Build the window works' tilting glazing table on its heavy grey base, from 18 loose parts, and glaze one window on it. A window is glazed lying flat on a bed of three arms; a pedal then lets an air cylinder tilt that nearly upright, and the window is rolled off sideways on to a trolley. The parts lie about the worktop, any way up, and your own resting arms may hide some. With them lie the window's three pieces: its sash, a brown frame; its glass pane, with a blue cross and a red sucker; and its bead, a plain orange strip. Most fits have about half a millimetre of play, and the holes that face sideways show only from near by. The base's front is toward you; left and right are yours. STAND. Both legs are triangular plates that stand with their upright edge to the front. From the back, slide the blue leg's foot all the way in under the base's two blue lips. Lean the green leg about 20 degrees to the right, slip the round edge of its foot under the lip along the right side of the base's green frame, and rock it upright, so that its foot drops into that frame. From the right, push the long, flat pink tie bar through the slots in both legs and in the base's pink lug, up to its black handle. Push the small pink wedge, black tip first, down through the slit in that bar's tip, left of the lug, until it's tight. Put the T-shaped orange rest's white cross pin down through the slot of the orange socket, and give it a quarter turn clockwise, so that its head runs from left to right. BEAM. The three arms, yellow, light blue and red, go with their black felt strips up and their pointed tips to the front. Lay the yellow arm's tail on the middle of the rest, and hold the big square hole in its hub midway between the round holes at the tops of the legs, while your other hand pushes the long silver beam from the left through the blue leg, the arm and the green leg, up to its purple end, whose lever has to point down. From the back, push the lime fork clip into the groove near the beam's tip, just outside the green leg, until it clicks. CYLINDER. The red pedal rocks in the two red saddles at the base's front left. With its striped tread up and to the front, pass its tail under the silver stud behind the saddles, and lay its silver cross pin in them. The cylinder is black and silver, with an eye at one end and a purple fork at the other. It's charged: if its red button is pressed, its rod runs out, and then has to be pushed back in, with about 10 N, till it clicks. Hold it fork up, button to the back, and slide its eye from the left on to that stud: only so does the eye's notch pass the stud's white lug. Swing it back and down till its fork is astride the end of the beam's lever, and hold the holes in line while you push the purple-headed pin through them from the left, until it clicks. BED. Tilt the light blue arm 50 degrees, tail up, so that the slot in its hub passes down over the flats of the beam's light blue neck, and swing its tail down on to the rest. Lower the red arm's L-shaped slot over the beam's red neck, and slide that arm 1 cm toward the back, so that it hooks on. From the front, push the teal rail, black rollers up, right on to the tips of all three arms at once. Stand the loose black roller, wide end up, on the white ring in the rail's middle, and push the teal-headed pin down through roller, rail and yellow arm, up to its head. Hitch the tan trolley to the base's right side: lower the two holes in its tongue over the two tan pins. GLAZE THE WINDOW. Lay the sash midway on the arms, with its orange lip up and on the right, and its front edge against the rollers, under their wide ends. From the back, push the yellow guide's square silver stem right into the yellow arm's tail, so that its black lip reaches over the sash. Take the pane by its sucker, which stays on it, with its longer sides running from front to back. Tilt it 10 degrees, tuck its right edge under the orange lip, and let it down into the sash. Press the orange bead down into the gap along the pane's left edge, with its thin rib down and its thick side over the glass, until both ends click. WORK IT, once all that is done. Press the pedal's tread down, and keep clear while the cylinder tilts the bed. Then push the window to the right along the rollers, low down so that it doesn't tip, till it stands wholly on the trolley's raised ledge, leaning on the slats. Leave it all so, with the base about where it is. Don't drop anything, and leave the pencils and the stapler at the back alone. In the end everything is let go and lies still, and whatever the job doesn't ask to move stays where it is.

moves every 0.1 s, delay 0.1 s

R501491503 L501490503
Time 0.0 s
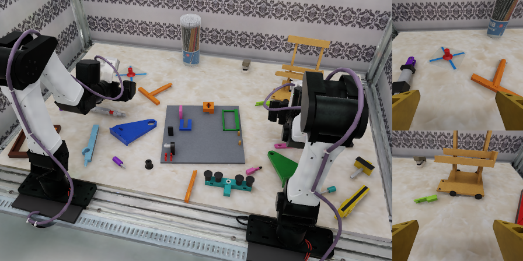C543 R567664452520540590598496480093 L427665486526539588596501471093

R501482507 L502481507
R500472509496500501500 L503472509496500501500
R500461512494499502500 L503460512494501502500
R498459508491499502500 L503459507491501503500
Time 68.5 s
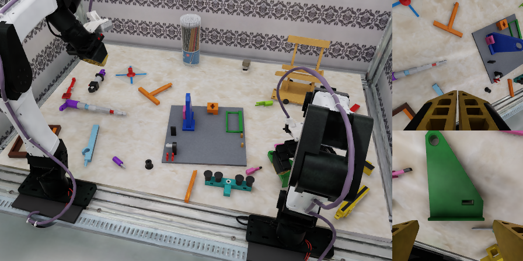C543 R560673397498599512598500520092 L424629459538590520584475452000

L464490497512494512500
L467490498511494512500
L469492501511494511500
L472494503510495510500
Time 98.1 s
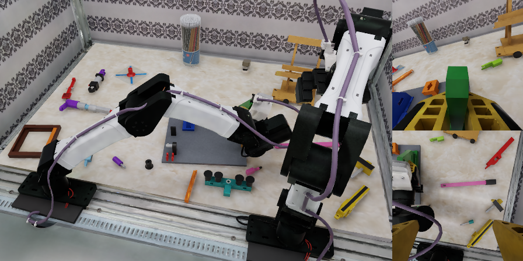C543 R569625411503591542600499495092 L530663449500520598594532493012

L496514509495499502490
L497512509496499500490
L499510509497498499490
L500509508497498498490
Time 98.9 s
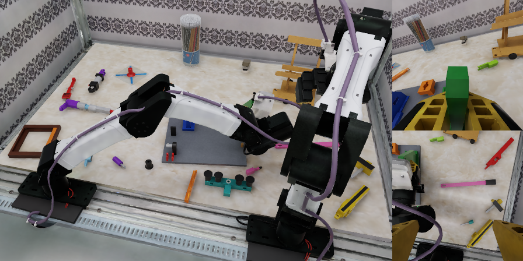C543 R569625411503591542600499495092 L531663449501523597595529492012

L495509508497499494490
L493509509497499491490
L491507509496499489490
L490506509495499487490
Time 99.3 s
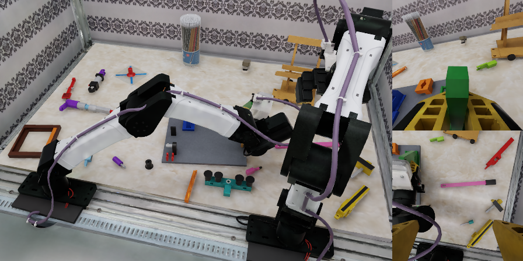C543 R569625411503591542600499495092 L531664449503522598597523492012

L491506509495500487490
L491507509495500487490
L491507509494500488490
L491508509494500489490
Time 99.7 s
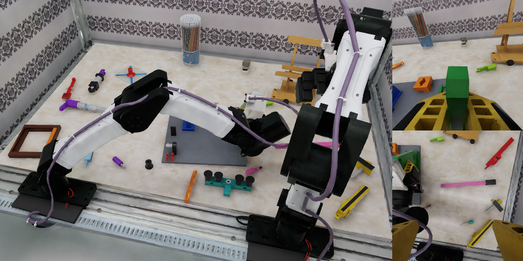C543 R569625411503591542600499495092 L529664449504521598599512493012

L490508509494501490490
L490509509494501491490
L490510510494501493490
L490511510494501495490
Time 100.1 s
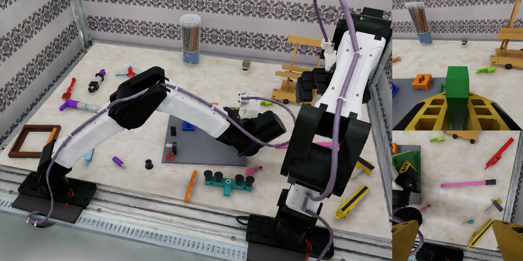C543 R569625411503591542600499495092 L528664449506522597600503493012

L489511510494501496490
L488511510495500498490
L488511510495500501490
L489511510496500502490
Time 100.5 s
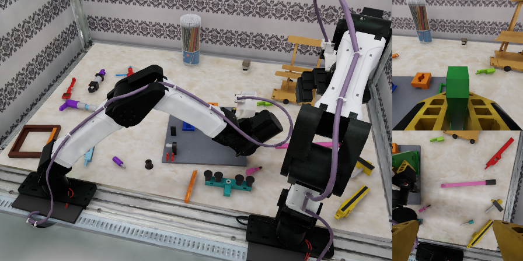C543 R569625411503591542600499495092 L527664449507522597600498493012

L489511510495500502490
L489511510495500503490
L490511510495500503490
L490511510495500503490
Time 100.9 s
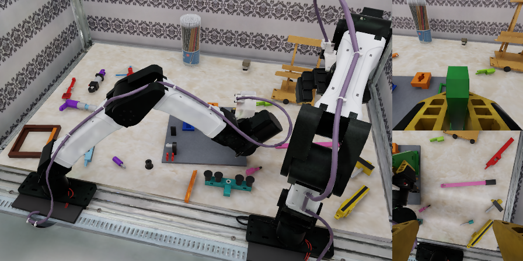C543 R569625411503591542600499495093 L526664450508522597600497493012

L491510509496500503490
L493510506497500503490
L496509502498501503490
L498509499498501503490
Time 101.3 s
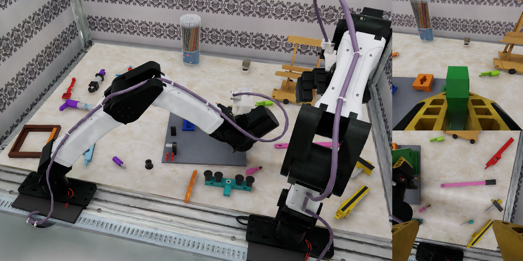C543 R569625411503591542600499495093 L525664452507524597600496494012

L499509498498501504490
L499509498498501504490
L499509498498501504490
L499509498498501504490
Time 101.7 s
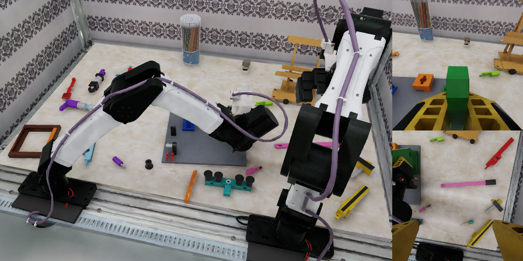C543 R569625411503591542600499495093 L524664452507524597600496494012

L499508498498501504490
L499508498499501504490
L500508498499501505490
L500508498499501504490
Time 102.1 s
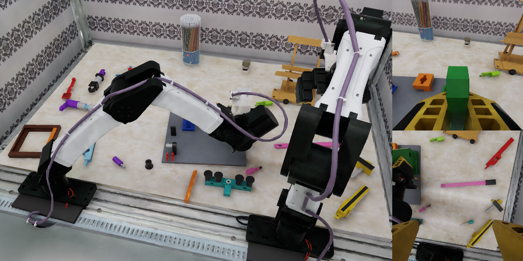C543 R569625411503591542600499495093 L524664452507524597600495495012

L500508498499502505490
L500508498499501504490
L500507498499501504490
L500507498499501504490
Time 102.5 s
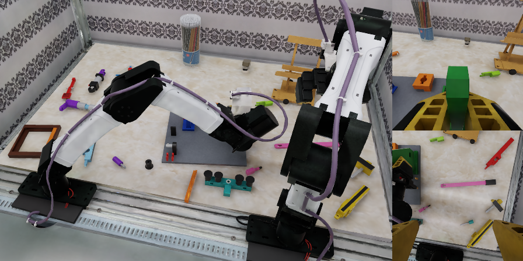C543 R569625411503591542600499495093 L524664452506524597600496494012

L500507499499501504490
L500507499499501503490
L500507499499501503490
L500507499499501503490
L500507499499501503490
L500507499499501503490
L500507499499501503490
L501505498500501505490
L502503498501501508490
L502500498502500511490
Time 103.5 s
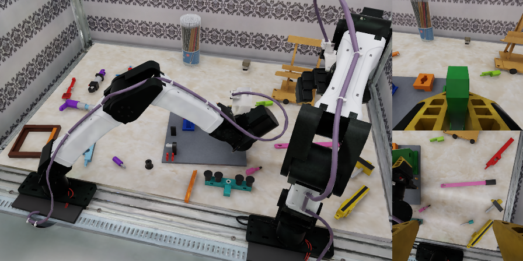C543 R569625411503591542600499495093 L524664452506525597600498494012

L502498498503500513490
L503496498505500512490
L504494498506499511490
L505494498507499509490
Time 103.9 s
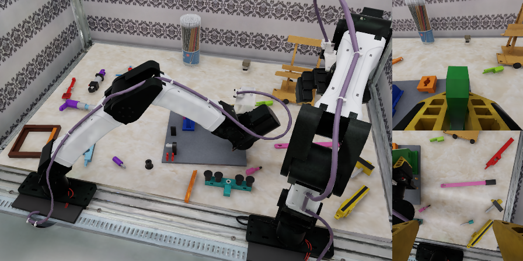C543 R569625411503591542600499495093 L524664452505526596599512492012

L507492498507498506490
L507490498508498504490
L507490498508497504490
L506490499509496504490
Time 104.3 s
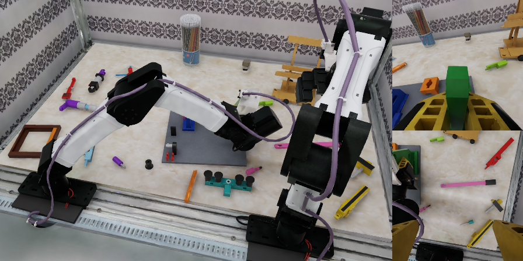C543 R569625411503591542600499495093 L525665453503526597597521491012

L506490499509496504490
L506489498509497503490
L507486497509497501490
L507486497509497501490
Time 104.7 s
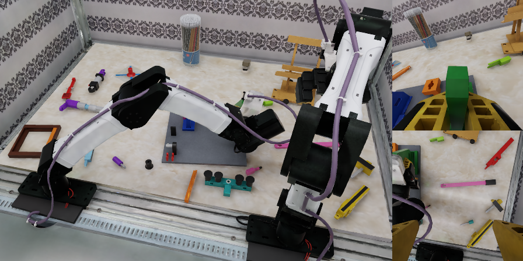C543 R569625411503591542600499495093 L525666453501524597595530492012

L507486497510497500490
L506486497510497499490
L506486498510497498490
L506486498509496495490
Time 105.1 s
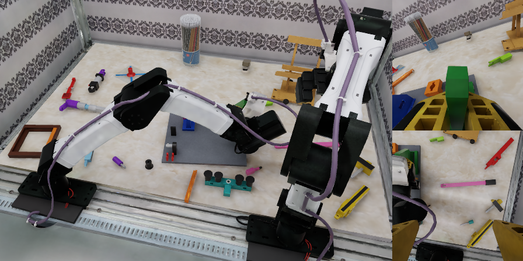C543 R569625411503591542600499495093 L526666453500523597592538492012

L506486498509496493490
L506485498508496492490
L506485498508497491490
L505486499507497491490
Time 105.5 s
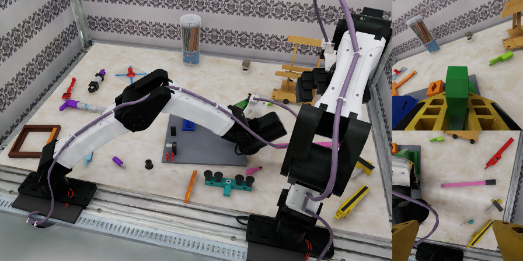C543 R569625411503591542600499495093 L526666452498521598591540493012

L505487499506497491490
L505487499505498491490
L505487500504498492490
L504488500503499493490
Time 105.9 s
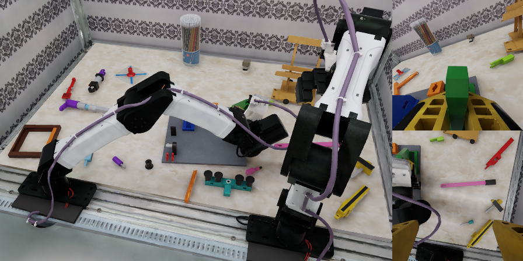C543 R569625411503591542600499495093 L526665452497517598592538496012

L503489499502499495490
L502491499501500496490
L501493499
L500496499
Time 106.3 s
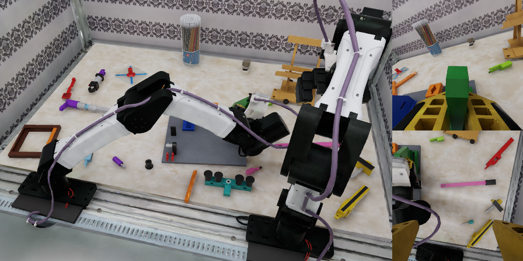C543 R569625411503591542600499495093 L527664452497516599594533497012

L499496499
L498497500
L498497500
L498497500
L498497500
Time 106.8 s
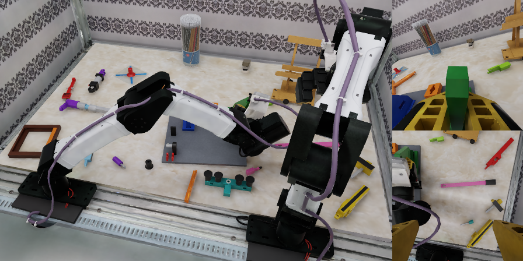C543 R569625411503591542600499495093 L527664452498516599594533497012

L499496500
L500495500
L501493500
L500494500
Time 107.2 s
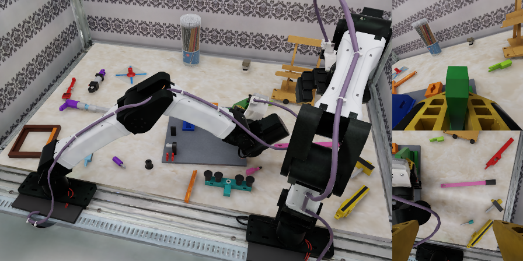C543 R569625411503591542600499495093 L527665452497516599594534497012

L501496498
L502498496
L503500495
L504502493500501499490
L503502496499501499490
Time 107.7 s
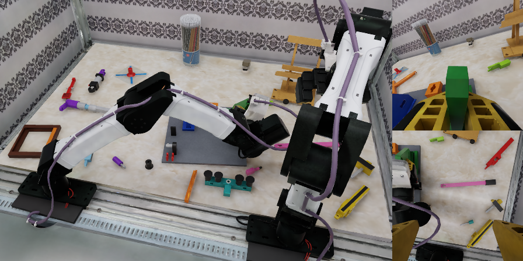C543 R569625411503591542600499495093 L527664451498515599594534497012

L502503498498500500490
L502504499
L503504499497501500490
L502506500496501500490
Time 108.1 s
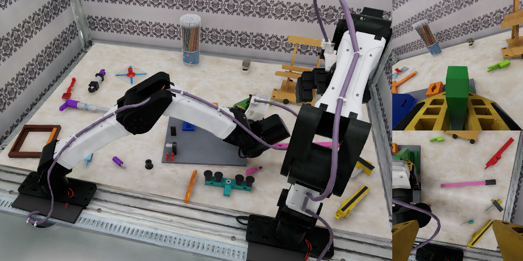C543 R569625411503591542600499495093 L527664451498516599594534497012

L502507500496501500490
L503507501495501500490
L503506501495501500490
L503507502495500500490
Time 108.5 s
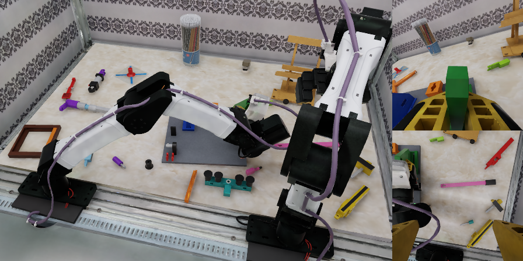C543 R569625411503591542600499495093 L527664451498517598594534496012

L502509503495500500490
L502511503494500501490
L500516504494500502490
L500517504494500502490
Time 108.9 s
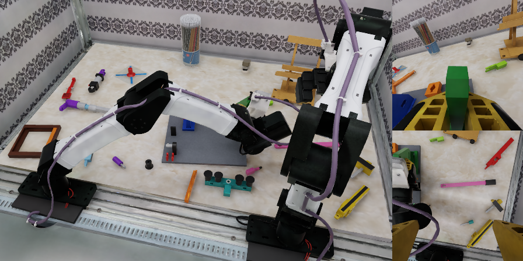C543 R569625411503591542600499495093 L528662451499520598595532495012

L500520505494500503490
L501519504494500502490
L502518505495500502490
L503519504496500501490
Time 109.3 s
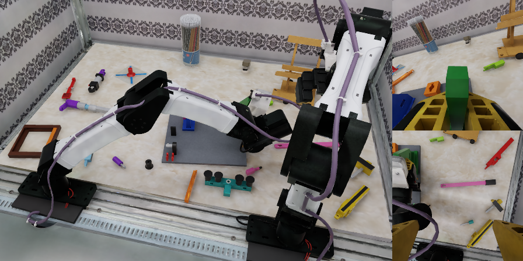C543 R569625411503591542600499495093 L529662450500523597595531493012

L504520503496500501490
L505520503496500500490
L505520503497500500490
L504523503497500500490
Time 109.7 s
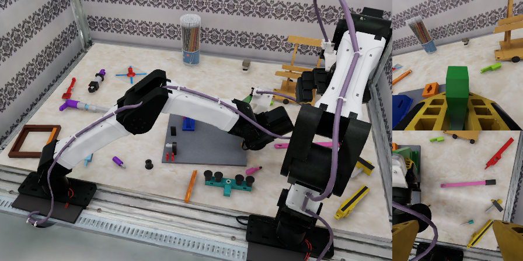C543 R569625411503591542600499495093 L530660450501523597596528492012

L503525503497500501490
L503525503497500501490
L503525503497500501490
L502525503497499501490
L502525503497499501490
L502525504497499502490
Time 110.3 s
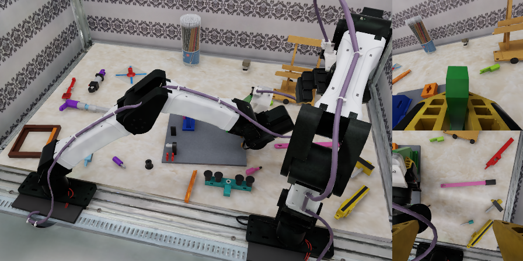C543 R569625411503591542600499495093 L531659450501523597596525492012

L499527502497500504490
L498523502497500505490
L497512502498500503490
L498507502
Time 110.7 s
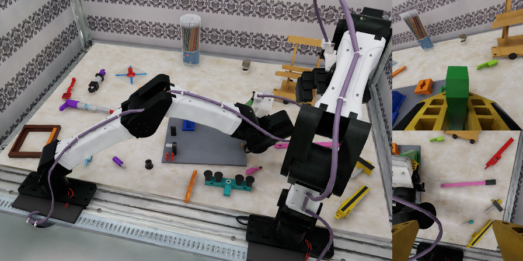C543 R569625411503591542600499495093 L532664450501525597596526492012

L498507502
L498507502
L498507502
L498506502
L498506502
L498506502
L498506502
L498506502
L498506501
L498506501
L498506501
L498506501
L498506501
L499501501500500502490
L499496500
L499492500501499502490
L500489499
L498488499
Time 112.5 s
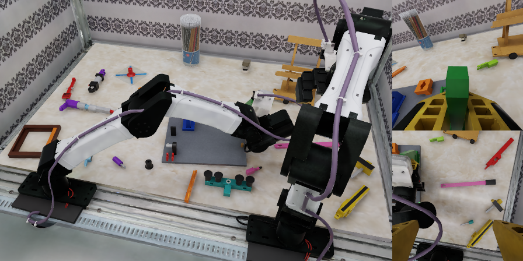C543 R569625411503591542600499495093 L532664451501526597596528492012

L496488499503499499490
L494488499503499499490
L492489500502499498490
L490489500
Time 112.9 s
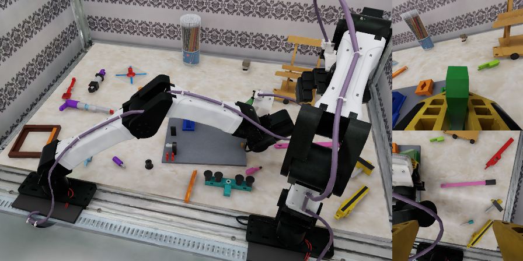C543 R569625411503591542600499495093 L531664451500525597596527493012

L488490501
L487491501
L487492502
L490492501
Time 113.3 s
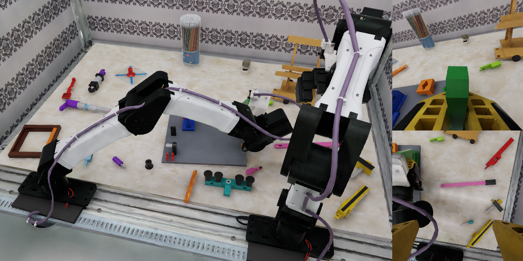C543 R569625411503591542600499495093 L529664451501525597597523493012

L492492501501500503490
L494492500
L496493498
L496492498
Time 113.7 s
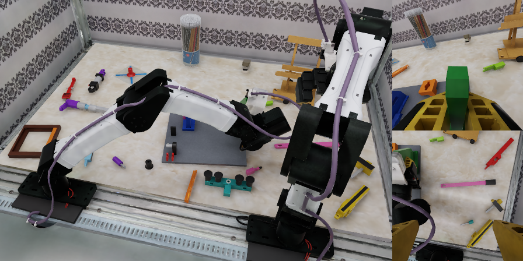C543 R569625411503591542600499495093 L528664452500524597597524494012

L497492497
L497493497
L497492497
L497492497
L497492497
L497492497
L497492497
L497492497
L497493498
L497494498501501500490
L498494498
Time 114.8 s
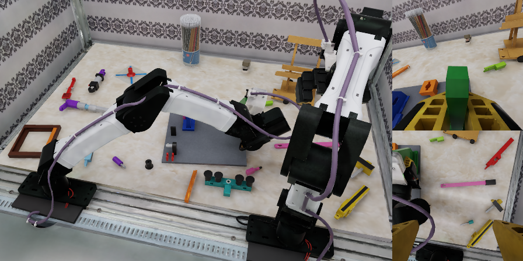C543 R569625411503591542600499495093 L528664452500524597597524494012

L498495499501500499490
L498498498
L498501498500501500490
L499501498
L499504498
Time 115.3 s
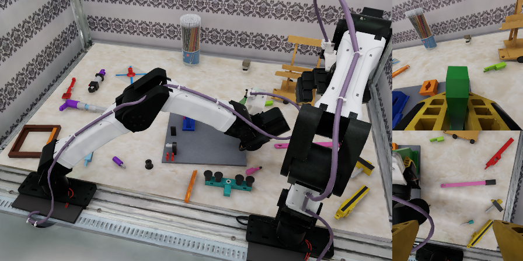C543 R569625411503591542600499495093 L528664452500524597597524494012

L499507498499501501490
L499506498
L499506498
L499506498
L499506498
L499506498
L499506498
L499506498
L499506498
L499506498
L499507498
L499506498
L499506498
L499506498
L499503498
L499499498
L500496498
L500493498
L500490498499500501490
L501487498
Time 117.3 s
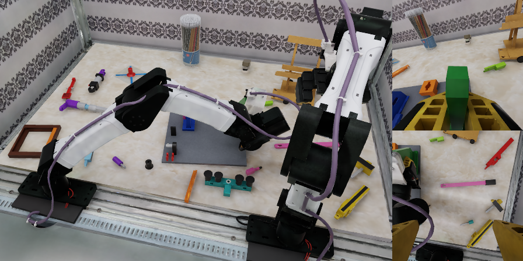C543 R569625411503591542600499495093 L527664453500525597597525494012

L499487497
L499484495502500496490
L500482495503500495490
L501480495505500494490
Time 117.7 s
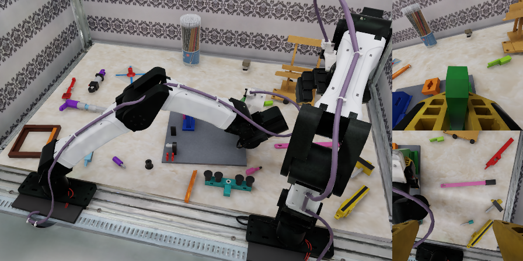C543 R569625411503591542600499495093 L526665454498528596595529493012

L502480495504500494490
L502479495503500494490
L503479495503500494490
L503479495503500494490
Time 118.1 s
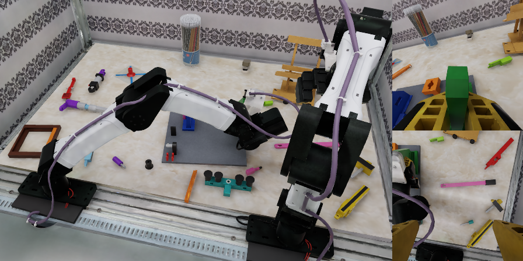C543 R569625411503591542600499495093 L526666453498527596596529494012

L503480495503500495490
L503480496503500495490
L504480496503500494490
L504480496503500494490
L504481497503500494490
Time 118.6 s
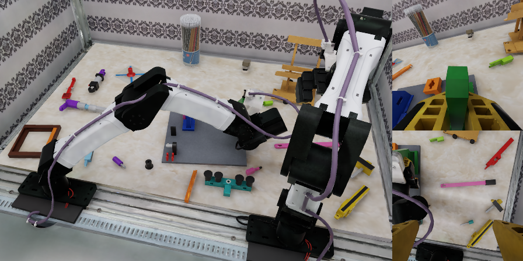C543 R569625411503591542600499495093 L525666453498527596595529494012

L503482499502500495490
L503483499502500495490
L504486499502500496490
L503492499502500497490
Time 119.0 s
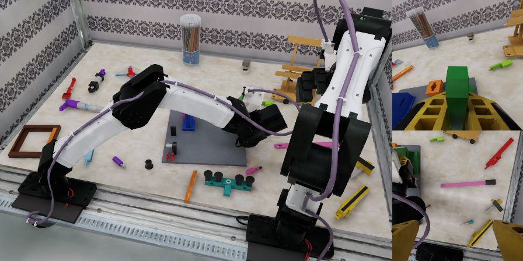C543 R569625411503591542600499495093 L525661453499527596596526494012

L502498499
L502499499
hold
hold
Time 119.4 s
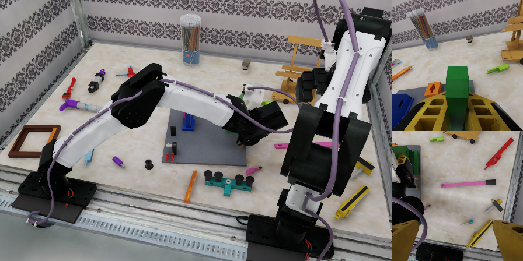C543 R569625411503591542600499495093 L526661453500526597597524494012

hold
hold
L499502501
L500502501
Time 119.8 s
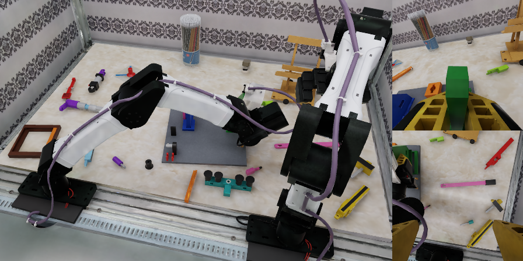C543 R569625411503591542600499495093 L526660453500525597597524494012

L499502501
L499503500
L500506500500500502490
L500508499
L500510498501500503490
L500513498501500503490
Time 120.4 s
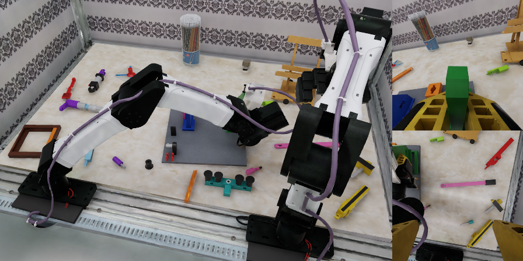C543 R569625411503591542600499495093 L526660453499524597597525494012

L500516497501500504490
L500517497501500504490
L499518498500500504490
L499518499500500504490
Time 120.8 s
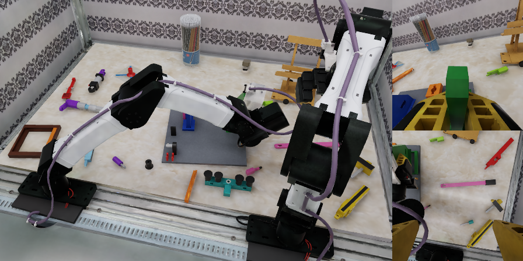C543 R569625411503591542600499495093 L526659452499523597597525495012

L499519499499500504490
L499519499499500504490
L499519499499500504490
L499519499499500505490
L499516499499500504490
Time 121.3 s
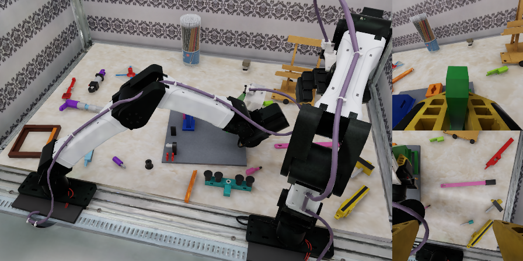C543 R569625411503591542600499495093 L526661452499523597596526495012

L499510499
hold
L500497500
L501497500
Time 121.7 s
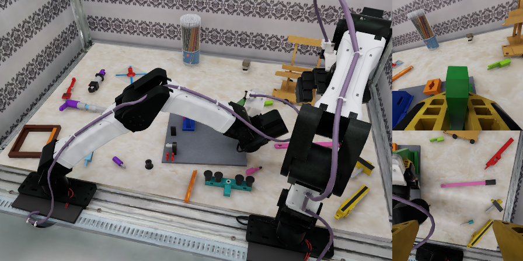C543 R569625411503591542600499495093 L526665452498523597596528495012

L501497500
L501497500
L501497500
L502497500
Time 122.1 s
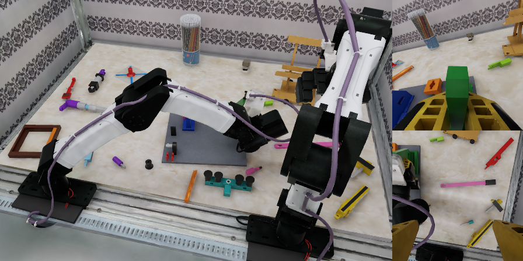C543 R569625411503591542600499495093 L526665452498524597596529495012

L502497500
L501497500
L500500500
hold
